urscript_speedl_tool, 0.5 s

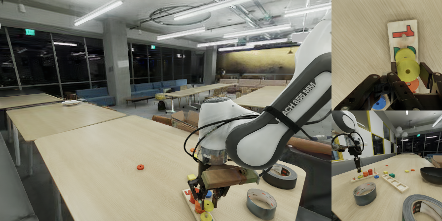R 131 426 428, 0 100 -1, -99 -1 -17, 36. Camera 500, 0 25 97, 100 2 0

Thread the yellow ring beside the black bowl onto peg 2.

speedl(in_tool([0.000, -0.001, 0.027, 0.00, 0.00, 0.00]), a=5)
rq_move(255)
